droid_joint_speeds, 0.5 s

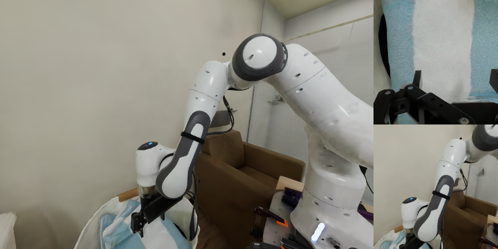R joints 22 41 12 -117 -18 157 52, 464 337 -61, -3 1 -100, 6 100 1, 88. Camera 111 537 446, 65 -73 -22, -74 -67 1

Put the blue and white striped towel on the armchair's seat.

[-0.01, 0.00, 0.01, 0.00, -0.02, 0.00, 0.01, 0.00]
